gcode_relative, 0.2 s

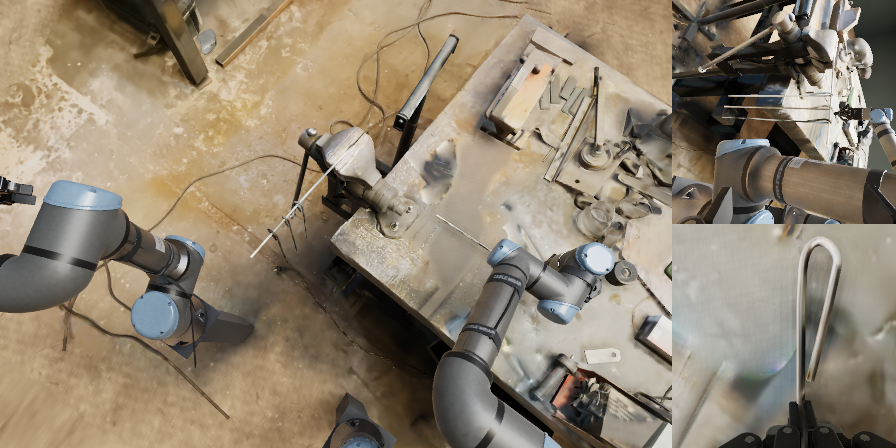R 664 -484 42, 0 0 -100, -100 3 0, 6. L 91 613 390, 48 -72 -50, 23 -45 86, 88. Camera 195 -110 1311, 22 15 -96, 56 -83 0

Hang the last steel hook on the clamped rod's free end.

T1 G91 G1 X-0.5 Y0.2 Z0.2 A0.0 B0.0 C0.0 S0.0
